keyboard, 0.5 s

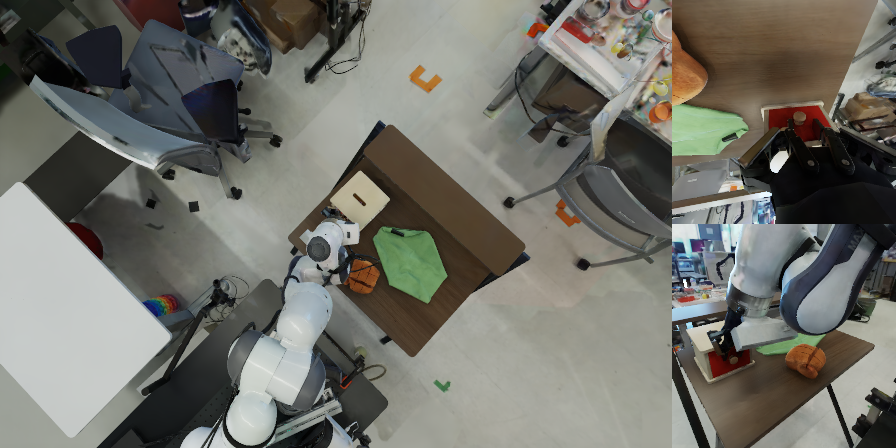R 23 1441 196, 21 90 38, -70 -13 70, 40. Camera 1517, 0 99 12, 100 0 0

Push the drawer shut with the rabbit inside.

> a12 r15 s17 z40
